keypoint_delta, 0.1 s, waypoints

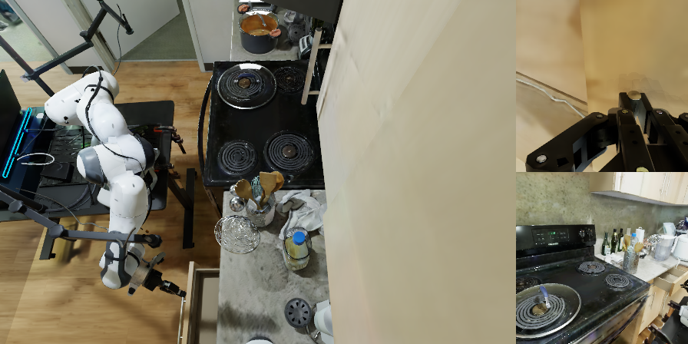R -330 1254 58, 81 46 -36, 49 -87 0, 13. Camera 1117, -1 90 44, 100 1 0

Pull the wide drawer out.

R422494511488499481479523482
